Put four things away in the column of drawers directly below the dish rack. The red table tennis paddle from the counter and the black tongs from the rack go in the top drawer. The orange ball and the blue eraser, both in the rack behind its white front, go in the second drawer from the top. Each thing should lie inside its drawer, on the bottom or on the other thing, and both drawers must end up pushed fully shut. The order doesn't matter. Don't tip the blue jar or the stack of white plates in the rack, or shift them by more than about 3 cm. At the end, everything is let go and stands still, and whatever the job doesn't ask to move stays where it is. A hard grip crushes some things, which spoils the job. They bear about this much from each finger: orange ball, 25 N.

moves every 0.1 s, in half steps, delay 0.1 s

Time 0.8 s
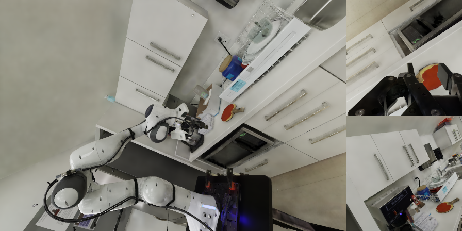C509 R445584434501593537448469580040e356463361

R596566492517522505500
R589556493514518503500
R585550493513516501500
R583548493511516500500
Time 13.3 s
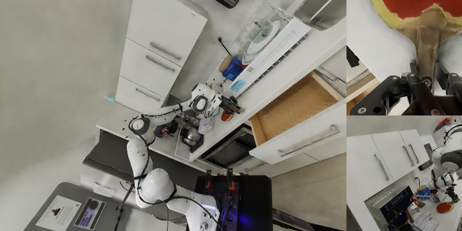C509 R484637476500600500588500547033e389506447

R494450498
R487424484
R478402469
R469404459
R458418455
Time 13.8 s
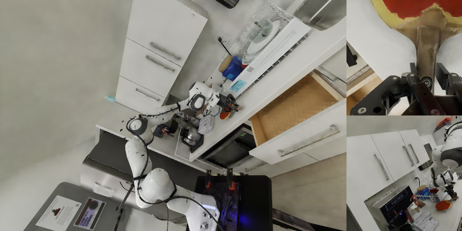C509 R486631476502600501588498547033e388503446

R457444463498500506490
R462464467495500507490
R468474472494498504490
R473480476494498504490
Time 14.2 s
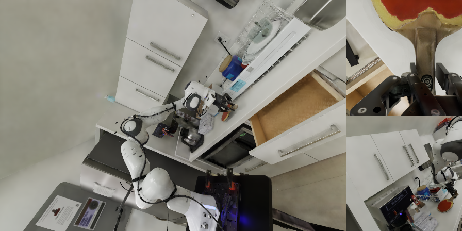C509 R484625473502600502588497547033e386497443

R476480479494500504490
R480480481494500504490
R480480485
R484484491
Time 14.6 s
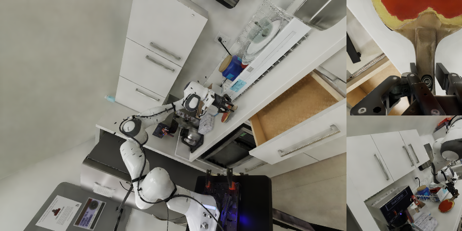C509 R482624471501600500588499548033e385496443

R491490496
R496496498
hold
R504504502
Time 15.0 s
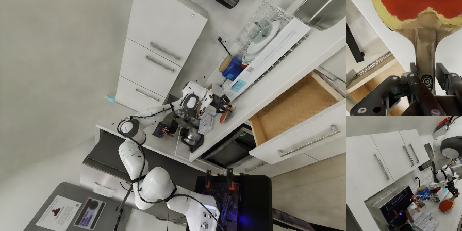C509 R480622470499600500588501548033e384493442

R504504502
R504504502
R522504477501492498490
R539502451501486498490
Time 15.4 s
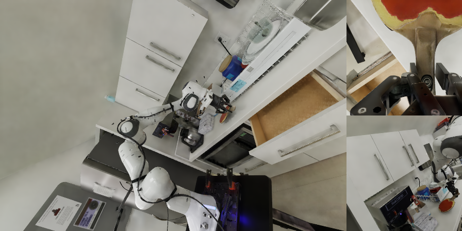C509 R480622470499600500588501547033e384493441

R570500407501472498490
R595498372503462499490
R610494350503456499490
R615492348504454500490
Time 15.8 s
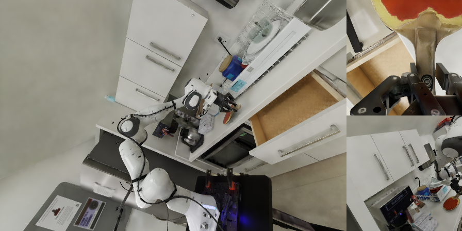C509 R488622457499600497583502556033e390493439

R616490357507452499490
R614490367507450499490
R615492372507448499490
R615494372506448500490
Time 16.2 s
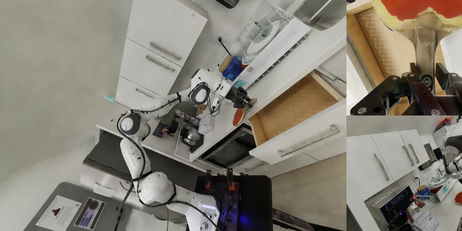C509 R504620431500600497570502571033e402494430

R612508379506450500490
R609522385504452502490
R595570415502460501490
R580616446502468501490
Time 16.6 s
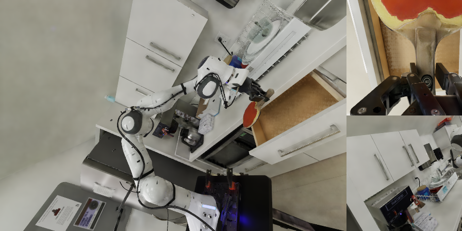C509 R518618411500600500554500584033e414496420

R561668484499478502490
R550702510500484500490
R549718522499488497490
R549724524500490496490
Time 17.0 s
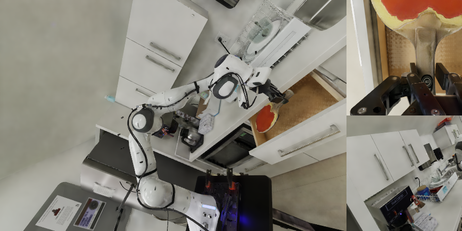C509 R523636406497600499547502588033e424508417

R548702520502494494490
R548680515505496493490
R543644511505498493490
R539614509507500494490
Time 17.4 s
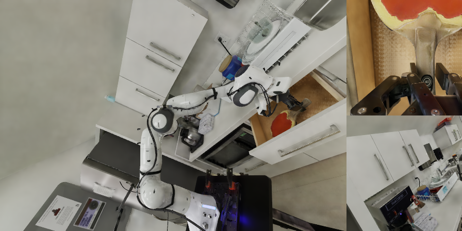C509 R525662408497600497543504590033e431527417

R535590510507500494490
R529580509507502494490
R522564509507502494490
R519552508507504494490
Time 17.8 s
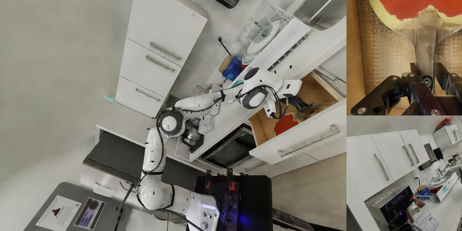C509 R528672408497600497542504591033e433537415

R517542507507504494490
R514536508507504494490
R514534508507504494521
R513532505506502496521
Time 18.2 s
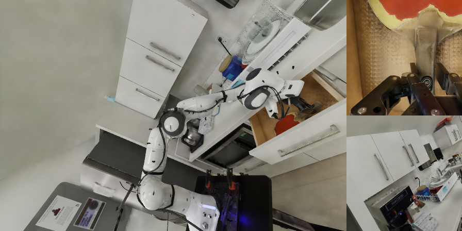C509 R529674409498600498543503590033e434539414

R510530502504502495521
R507524499502500496513
R503514499
R502506501
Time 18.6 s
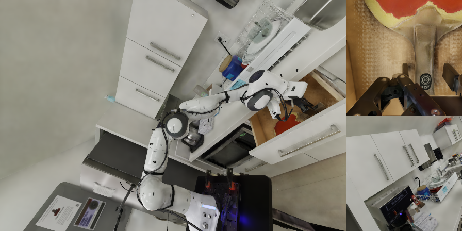C509 R530677409500600500544500590054e434542413

R499498502
R499494502
R497494501
R496494498
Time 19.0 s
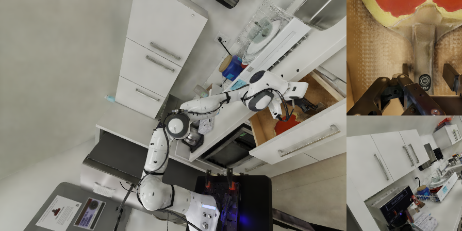C509 R531678409501600500544500590054e434543413

R494496498
R494496498
R494496498
R494496498
R494496498
R494496498
R494496498
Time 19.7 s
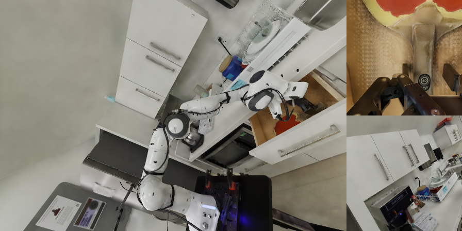C509 R531678409501600500543500590054e434543413

R494496498
R494496498
R496496498
R496496500
hold
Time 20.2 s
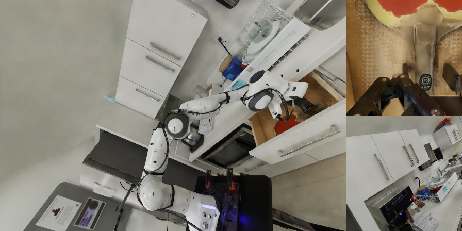C509 R530678409500600500543500590054e434543413

hold
hold
hold
hold
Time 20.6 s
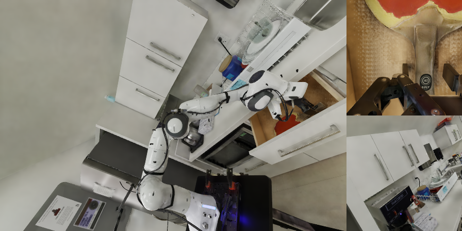C509 R530677409500600500543500590054e434542413

hold
hold
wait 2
R500468500
R498434499
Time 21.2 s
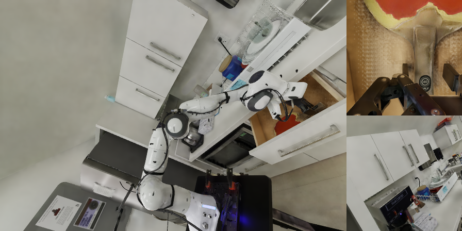C509 R530677409500600500543500590054e434541414

R483384510502492496473
R465346518502482494473
R438322531501474492477
R418312538502468490488
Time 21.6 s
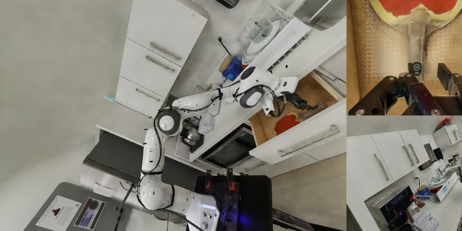C509 R530664411503600501539498592034e432530416

R402310540501464487500
R394312537501462487500
R396318544501462487500
R399320552502462486500
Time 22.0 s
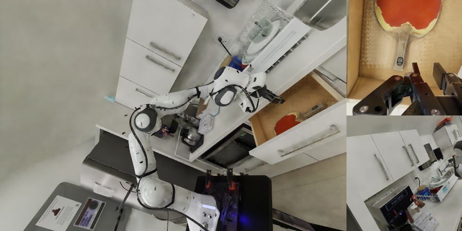C509 R521637419509600504523494597027e420504419

R411334576502462484500
R420346597502462484500
R434370624500464483500
R451390642500468483500
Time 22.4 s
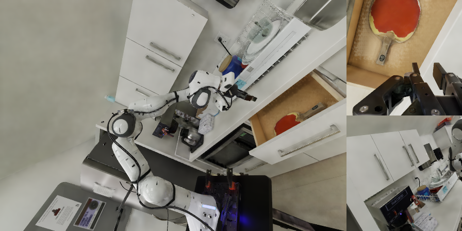C509 R508614433514599508503492600027e404484416

R468416658500474485500
R482434666500478485500
R498446670500482485500
R510452677500484485500
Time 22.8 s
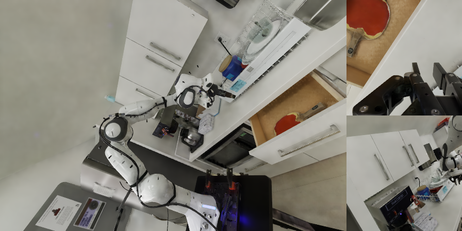C509 R499601457517598513485490598027e394477416

R536458683500486485500
R558466687499488487500
R583484678496492490500
R601500671495496491500
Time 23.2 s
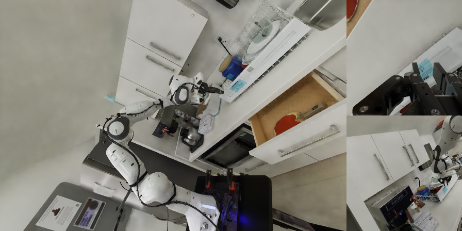C509 R497595480521596517475488596027e391478420

R612512655494500493500
R617520642493502495500
R614524628493502495500
R610524618495502496500
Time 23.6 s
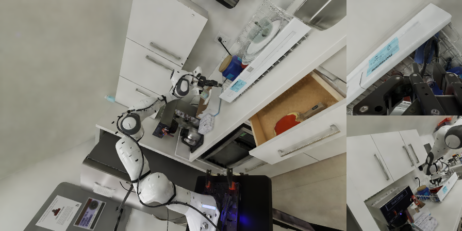C509 R507593505522596518471489595027e398492432

R593544596495502496500
R577564577497504497500
R557576551497504497500
R543580533497504497500
